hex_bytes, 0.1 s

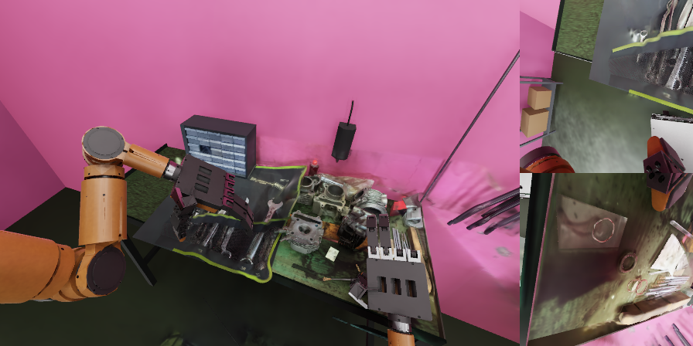R 347 648 353, 27 82 50, -64 54 -54, 150, tips -93 -53 164, -184 -206 114, -159 -230 112, -37 -90 43, -19 -109 35. L -166 516 391, -44 88 -16, 64 43 64, 151, tips -95 46 167, -183 207 115, -159 231 111, -36 90 43, -18 109 35. Base. Camera 698, 0 64 77, 100 1 0

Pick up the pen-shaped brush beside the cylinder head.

7BC8297F67D87A5793005800800800800800800800800800800800800800800800800800800800800800000800800800800800800800800800800800800800800800800800800
